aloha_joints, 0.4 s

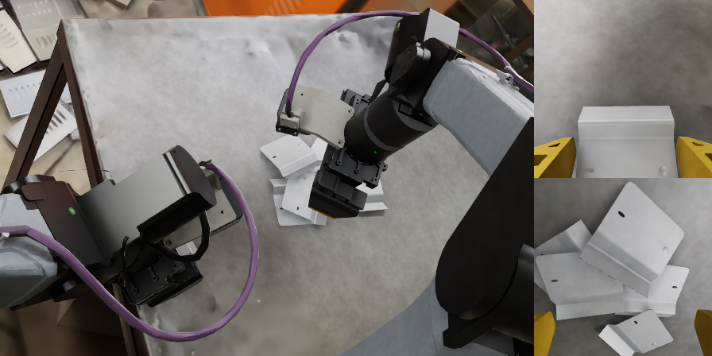R joints -24 100 63 -45 1 -86, 301 -447 55, 12 -7 -99, 88 -46 14, 86. L joints -68 133 95 -10 1 1, 220 -235 42, 23 -62 -75, -94 -35 0, 59. Camera -5 1 714, 36 -45 -82, -18 -89 41
[-1.183, 2.321, 1.652, -0.173, 0.023, 0.018, 0.64, -0.422, 1.749, 1.100, -0.785, 0.011, -1.509, 0.93]

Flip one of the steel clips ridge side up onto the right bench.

[-1.183, 2.321, 1.652, -0.173, 0.023, 0.018, 0.57, -0.295, 1.963, 1.381, -1.023, 0.114, -0.820, 0.94]
